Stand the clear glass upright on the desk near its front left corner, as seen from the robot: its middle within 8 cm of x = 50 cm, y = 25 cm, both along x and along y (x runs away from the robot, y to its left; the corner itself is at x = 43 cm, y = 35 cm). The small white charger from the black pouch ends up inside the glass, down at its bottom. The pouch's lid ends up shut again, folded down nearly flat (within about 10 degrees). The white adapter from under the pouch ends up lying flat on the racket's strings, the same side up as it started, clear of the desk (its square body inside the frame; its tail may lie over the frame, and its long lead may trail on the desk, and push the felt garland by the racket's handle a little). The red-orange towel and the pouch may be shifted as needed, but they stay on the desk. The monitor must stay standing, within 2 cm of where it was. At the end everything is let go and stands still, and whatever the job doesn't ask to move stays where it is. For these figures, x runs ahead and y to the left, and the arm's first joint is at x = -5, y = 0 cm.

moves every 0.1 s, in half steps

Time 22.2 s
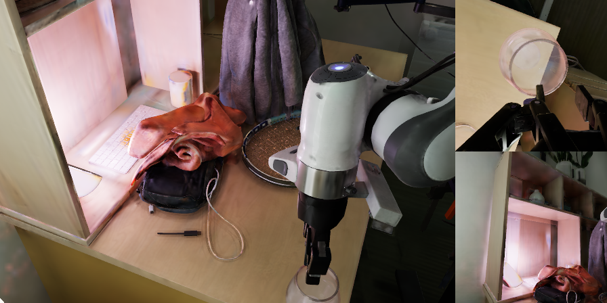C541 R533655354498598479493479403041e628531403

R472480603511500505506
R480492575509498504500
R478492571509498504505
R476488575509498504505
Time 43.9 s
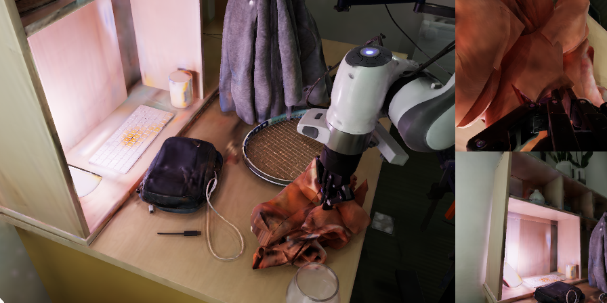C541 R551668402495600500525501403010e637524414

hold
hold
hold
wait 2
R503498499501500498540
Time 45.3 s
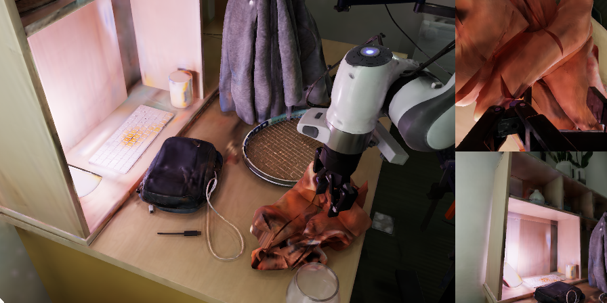C541 R551668402495600500525501403061e638524414

hold
hold
hold
hold
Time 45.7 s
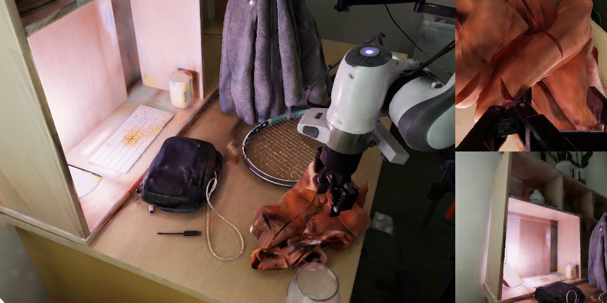C541 R551668402495600500525501403061e638524414

hold
hold
hold
hold
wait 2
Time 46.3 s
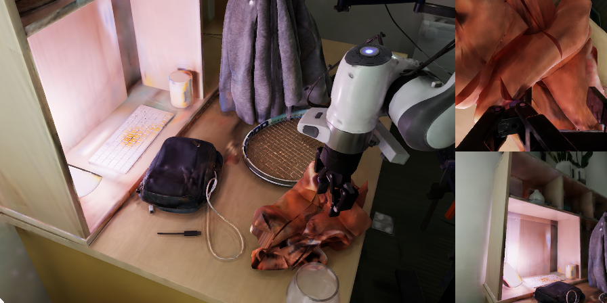C541 R551668402496600500524501403061e638524414

hold
hold
hold
R498476499500498500508
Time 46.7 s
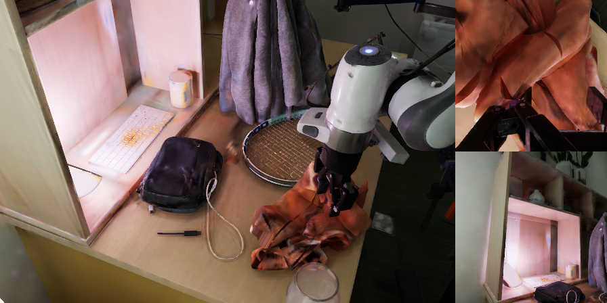C541 R551668402496600500525501403061e638524414

R498450499500500500508
R498418499501500503516
R500396500501500503509
R493396507501496503517
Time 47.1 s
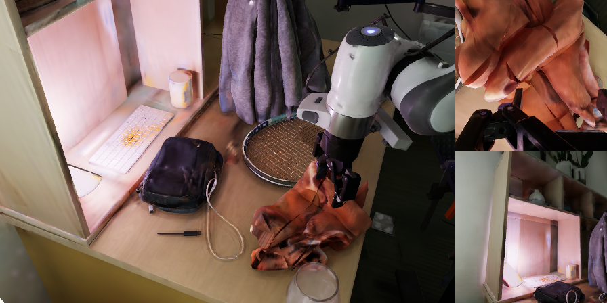C541 R550659402496600500525501403078e643522414

R487404513501494503509
R474434521506480506508
R465460525509468508500
R454486530513460509500
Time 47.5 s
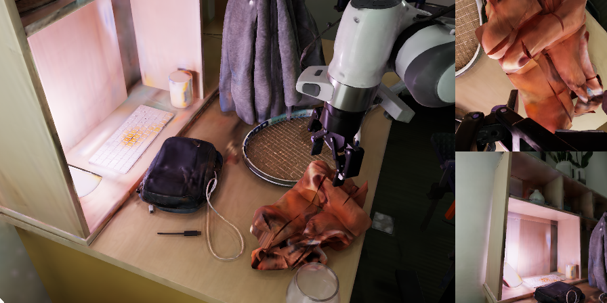C541 R546645404492600501535503406087e651519415

R446502536516454508500
R435510542517452511500
R425516542516452513500
R417520544515452514500
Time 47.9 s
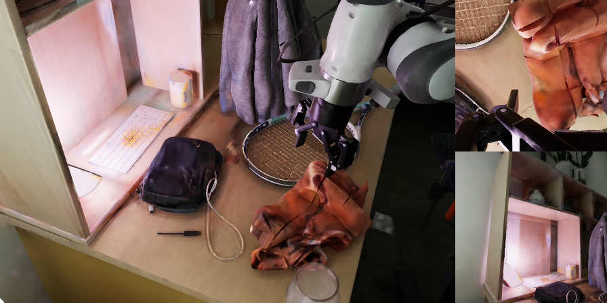C541 R540644409487599505556511418087e649520416

R415522543515450514500
R414522542516450515500
R413520539516450515500
R413520539516450515500
